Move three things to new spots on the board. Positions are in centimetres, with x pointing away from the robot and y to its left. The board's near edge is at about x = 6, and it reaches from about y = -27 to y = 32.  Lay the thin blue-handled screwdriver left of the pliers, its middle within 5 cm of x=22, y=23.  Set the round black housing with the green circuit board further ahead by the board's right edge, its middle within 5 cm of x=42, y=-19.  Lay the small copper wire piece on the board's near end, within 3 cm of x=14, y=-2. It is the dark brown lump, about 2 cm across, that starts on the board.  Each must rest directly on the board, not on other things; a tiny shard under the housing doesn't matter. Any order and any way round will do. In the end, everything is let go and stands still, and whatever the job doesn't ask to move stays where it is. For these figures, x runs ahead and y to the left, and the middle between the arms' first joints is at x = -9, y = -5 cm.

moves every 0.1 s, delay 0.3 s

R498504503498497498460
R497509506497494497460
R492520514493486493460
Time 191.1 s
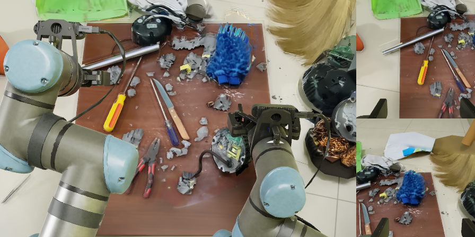C565 R548744373504555584600501495087 L449718375501588547600501496088

R489528520490480490466
R484540528485471486482
R483544531483468484491
R481548533482465482500
R481549532482465482500
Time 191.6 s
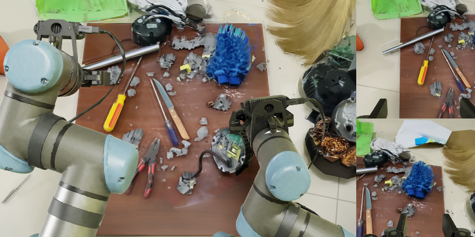C565 R544752378494563578599492514043 L449718375501588547600501496088

R481549532482465482500
R482548532482466483500
R482548533482466483500
R483548533482465483500
R483549533482465482500
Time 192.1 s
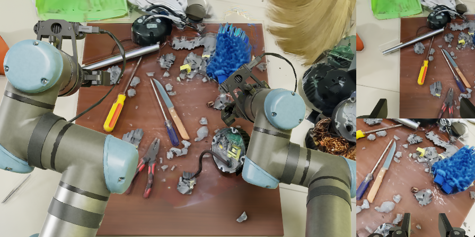C565 R536774392480585549571479567038 L449718375501588547600501496088

R483549532482465482500
R485543529484469484500
R487538526486473486500
R491526518490482491500
R493518512493488494500
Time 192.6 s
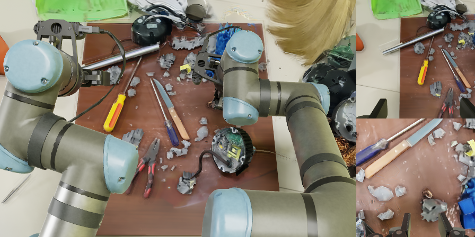C565 R528796407489599513520489597038 L449718375501588547600501496088

R497507505497494498500
R499503502499497499500
hold
hold
hold
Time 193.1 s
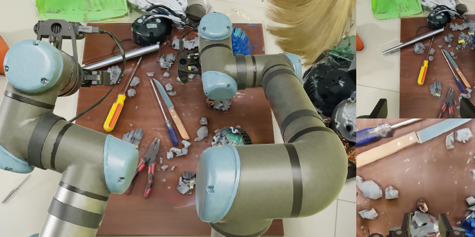C565 R524805413500600499495501600038 L449718375501588547600501496088

hold
R500507501500502500500
R501514500500503500500
R501525500500504500500
R501530499500504500500
R500528500
R500522499
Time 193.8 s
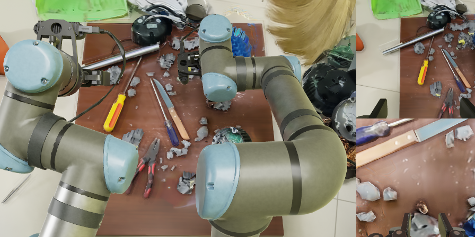C565 R525808413500600500498500600038 L449718375501588547600501496088

R500515500
R500513499
R500508500
R500504499
hold
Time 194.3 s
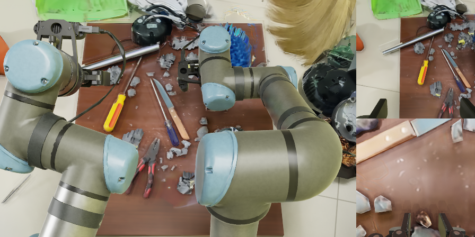C565 R525818413500600500501500600038 L449718375501588547600501496088

hold
hold
R500501500500500500462
R500501500500500500462
R500501500500500500462
R500501500500500500477
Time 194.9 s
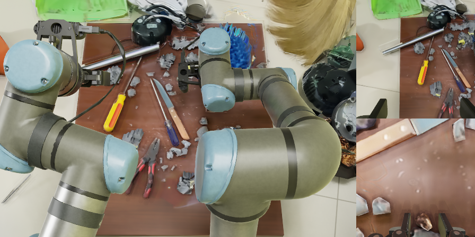C565 R525819413500600500501500600038 L449718375501588547600501496088

R500501500500500500479
R500501500500500500479
R500500500500500500479
hold
R500494500
R500489500
R500475500
R500466501
R500467501
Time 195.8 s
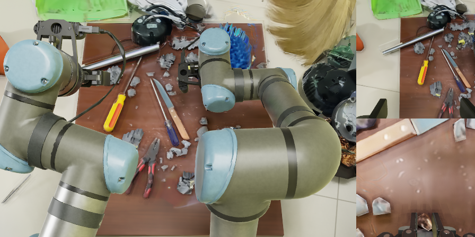C565 R525819413500600500501500600021 L449718375501588547600501496088

R500476501
R500488501
R500494501
R500498501
R500498501
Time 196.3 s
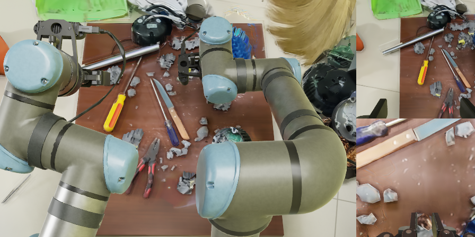C565 R525808413500600500501500600021 L449718375501588547600501496088

hold
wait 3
R498498494500503500490
R496496488500505500490
R491491469500512500490
R487487456500517500490
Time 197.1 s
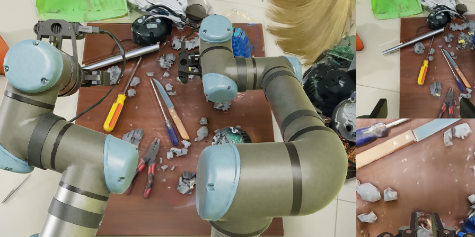C565 R525807413500600500501500600021 L449718375501588547600501496088

R483481441500523500490
R481479436499525500490
R480482431499527500490
R480487430500528500490
R480497429500528500490
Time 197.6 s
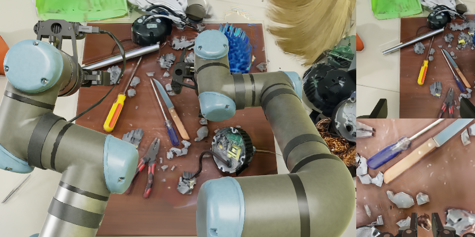C565 R521802399500600500521500598021 L449718375501588547600501496088

R480504429500528500490
R480514430499528500490
R480519431500528500490
R482521438500525500490
R484520444500523500490
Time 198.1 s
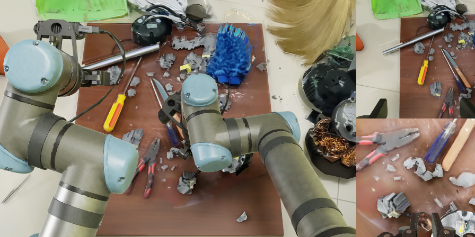C565 R512798364500600500564500577021 L449718375501588547600501496088

R489518461500517500490
R492518472500512500490
R496524486500505500490
R497530490
R499528495
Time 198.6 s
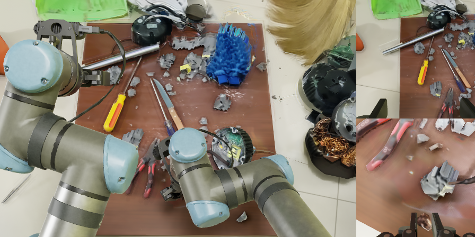C565 R506806339500600500587500549021 L449718375501588547600501496088

R499521497
R500514499
R500512499
R500507498
R500504499
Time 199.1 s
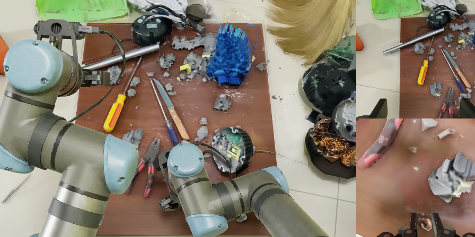C565 R505817336500600500589500546021 L449718375501588547600501496088

hold
hold
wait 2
R500501499500500500519
R500501499500500500519
R500501499500500500519
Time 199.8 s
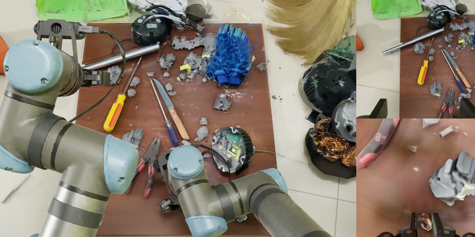C565 R505819336500600500589500546021 L449718375501588547600501496088

R500500500500500500513
R500494500
R500488500
R500477501
R499471501
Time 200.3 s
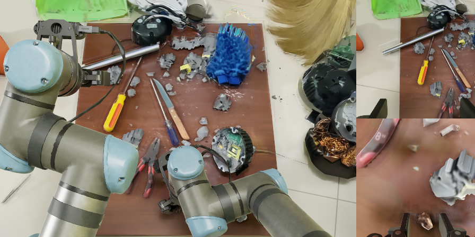C565 R505819336500600500589500546040 L449718375501588547600501496088

R505462505500500501540
R510459509499501503540
R523460520496502509540
R531465528494503513535
R540467536493503517522
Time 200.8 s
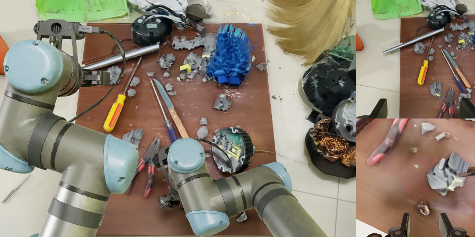C565 R506807336499600499589501546046 L449718375501588547600501496088

R542466537494503517510
R543465538493503518500
R544465538493503517500
R545468539492504519500
R546472540491504521500
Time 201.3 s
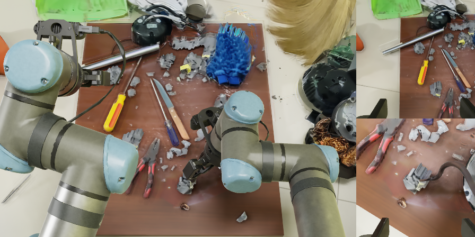C565 R521791350477597490588525541087 L449718375501588547600501496088

R543483538492504518500
R539492534494502514500
R528499523497502508500
R519501516498501506500
R508501507499501503500
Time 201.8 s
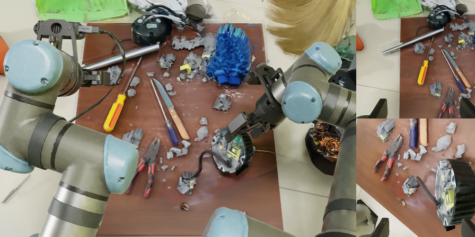C565 R540779368450584480578554531087 L449718375501588547600501496088

R504500504
R500499500
hold
hold
R500506500
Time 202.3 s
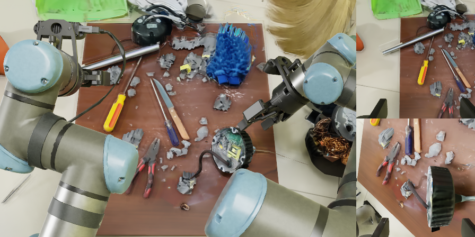C565 R546779373444580478574560529087 L449718375501588547600501496088

R500512500
R501525501
R501533501
R499533500
R497527499
R494521498
R492519497
